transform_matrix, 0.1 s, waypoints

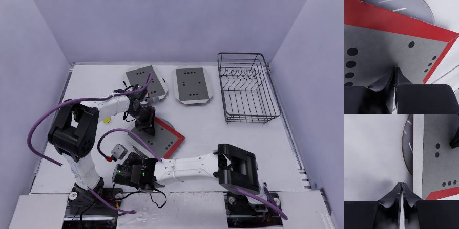R 123 128 65, 62 29 -73, 73 -55 41, 0. L 273 104 42, 2 -48 -88, -20 -86 47, 0. Camera -129 14 855, 52 1 -85, 3 -100 1
right matrix: 0.284 0.729 0.622 0.123 0.783 -0.551 0.288 0.128 0.554 0.405 -0.728 0.065; gripper: 0.000
left matrix: 0.980 -0.199 0.016 0.273 -0.167 -0.860 -0.481 0.104 0.110 0.469 -0.876 0.042; gripper: 0.000

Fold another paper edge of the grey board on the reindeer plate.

right matrix: 0.290 0.662 0.691 0.132 0.761 -0.598 0.253 0.122 0.581 0.453 -0.677 0.052; gripper: 0.001
left matrix: 0.979 -0.203 -0.013 0.264 -0.191 -0.894 -0.404 0.120 0.070 0.398 -0.914 0.019
